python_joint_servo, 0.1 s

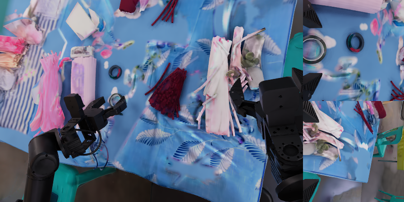R joints 3 -13 -9 -145 -33 82 -10, 484 -230 155, 80 14 -59, 16 -99 -1, 108. L joints 8 37 2 -123 67 59 38, 459 280 23, 64 0 -77, 0 -100 0, 91. Camera 302 -197 720, 19 41 -89, 7 -91 -40
right.servo_j([0.045, -0.235, -0.159, -2.527, -0.574, 1.433, -0.180])
right.gripper.move(0.108)
left.servo_j([0.132, 0.647, 0.041, -2.153, 1.168, 1.036, 0.667])
left.gripper.move(0.091)

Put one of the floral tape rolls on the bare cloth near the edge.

left.servo_j([0.137, 0.650, 0.026, -2.137, 1.143, 1.018, 0.648])
left.gripper.move(0.090)
